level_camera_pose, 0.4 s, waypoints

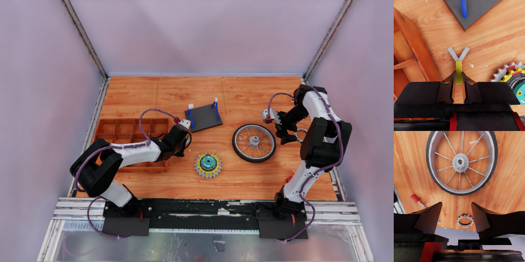R 347 844 483, -43 90 -7, -6 5 100, 80. L -91 911 451, 21 78 60, 94 1 -34, 15. Camera 936, -2 86 51, 100 2 0
R587711371457590493494505600080 L477728363521578560594501466015

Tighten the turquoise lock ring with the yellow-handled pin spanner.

R619716380497600497508503600081 L477728363521577559594501465000
